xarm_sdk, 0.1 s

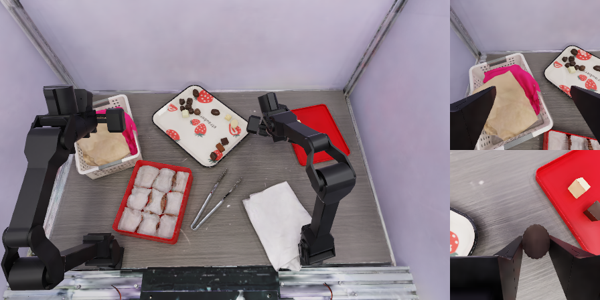R 427 -232 65, 47 -15 -87, -29 -96 1, 25. L 353 309 284, 76 2 -65, 0 -100 -3, 86. Camera -115 -48 920, 48 0 -88, -1 -100 0
right.set_servo_cartesian([427.3, -232.4, 65.0, 179.5, -29.3, -16.8])
right.set_gripper_position(248)
left.set_servo_cartesian([353.5, 308.8, 284.2, -177.7, -49.2, -1.8])
left.set_gripper_position(848)

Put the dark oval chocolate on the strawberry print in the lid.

right.set_servo_cartesian([407.9, -302.2, 63.5, 179.4, -29.2, -24.8])
right.set_gripper_position(177)
left.set_servo_cartesian([353.3, 308.7, 284.1, -177.8, -49.2, -1.7])
left.set_gripper_position(850)
